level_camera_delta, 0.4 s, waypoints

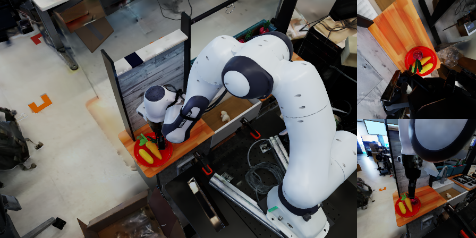R -84 1164 613, -2 100 2, 12 2 -99, 88. Camera 1414, 0 85 52, 100 0 0

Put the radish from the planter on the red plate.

R512491491497501498501
